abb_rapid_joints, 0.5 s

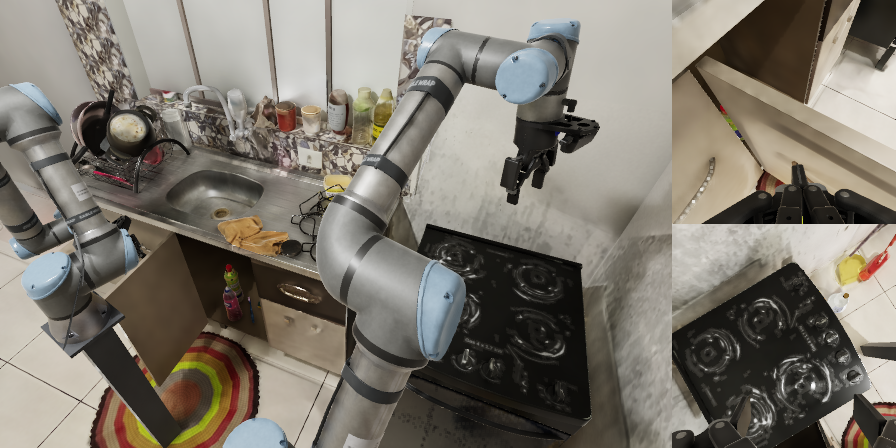R joints -93 -122 -26 -125 80 105, 632 -572 1143, -6 -17 -98, -95 31 0, 87. L joints -11 -120 -144 -27 62 129, 305 564 563, 40 -41 -82, -71 -70 0, 1. Camera -116 -616 1628, 62 43 -66, 57 -82 0
T_ROB_R: MoveAbsJ [-93.0,-121.7,-26.1,-124.8,80.4,105.2], vmax, fine, tool0;
T_ROB_R: g_MoveTo 87.2;
T_ROB_L: MoveAbsJ [-11.1,-120.3,-144.1,-26.9,62.0,129.4], vmax, fine, tool0;
T_ROB_L: g_MoveTo 0.6;

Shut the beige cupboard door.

T_ROB_R: g_MoveTo 87.6;
T_ROB_L: MoveAbsJ [-11.1,-121.5,-144.0,-26.4,61.8,130.1], vmax, fine, tool0;
T_ROB_L: g_MoveTo 0.0;
